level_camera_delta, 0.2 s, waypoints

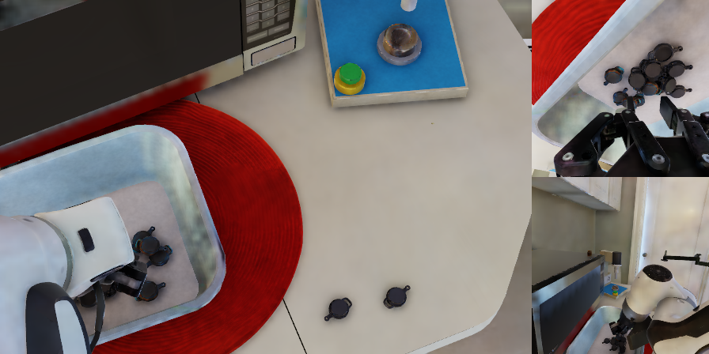R -170 898 376, 20 89 41, -90 1 43, 37. Camera 954, 0 88 47, 100 0 0

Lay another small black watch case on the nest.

R493499503501500500501
